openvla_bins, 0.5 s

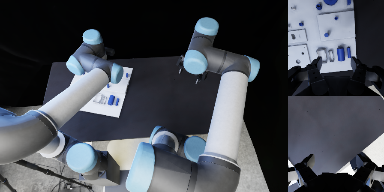R 216 -93 852, 0 50 87, 77 56 -32, 85. L -214 -103 984, 0 49 87, 95 27 -15, 60. Camera 1007, 0 -50 -87

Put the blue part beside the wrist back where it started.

128 128 128 128 128 128 255 84 184 95 127 138 147 178
